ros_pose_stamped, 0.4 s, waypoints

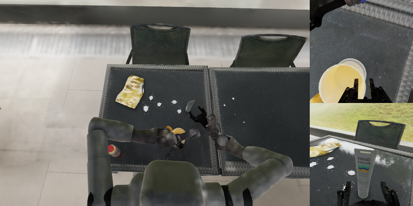R 475 -221 97, 85 49 -19, 50 -87 -1, 65. L 270 -113 112, 10 -39 -92, -97 -26 0, 22. Camera 64 31 1231, 39 1 -92, -2 -100 -2
right_pose: {position: {x: 0.4749, y: -0.2211, z: 0.0965}, orientation: {x: -0.747, y: -0.196, z: -0.614, w: 0.166}}
right_gripper: {position: 0.0650}
left_pose: {position: {x: 0.2700, y: -0.1130, z: 0.1125}, orientation: {x: 0.776, y: -0.596, z: 0.163, w: 0.126}}
left_gripper: {position: 0.0223}

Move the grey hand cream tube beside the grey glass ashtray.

right_pose: {position: {x: 0.4748, y: -0.2211, z: 0.0968}, orientation: {x: -0.747, y: -0.196, z: -0.613, w: 0.166}}
right_gripper: {position: 0.0655}
left_pose: {position: {x: 0.2704, y: -0.1127, z: 0.1218}, orientation: {x: 0.776, y: -0.596, z: 0.163, w: 0.126}}
left_gripper: {position: 0.0260}
